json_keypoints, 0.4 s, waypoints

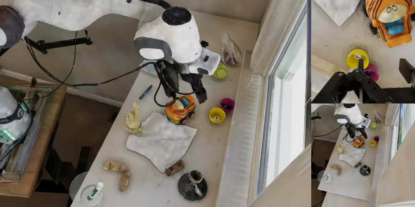R 776 -21 120, 28 6 -96, -33 94 -3, 60. Camera 656 -590 822, -3 60 -80, 100 5 0
{"arm": {"points": [742.7, -28.2, 235.1, 789.5, -58.3, 121.6, 763.2, 16.9, 118.8]}}

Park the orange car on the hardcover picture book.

{"arm": {"points": [727.8, -15.1, 218.8, 763.5, -54.2, 98.5, 690.7, 24.9, 99.2]}}
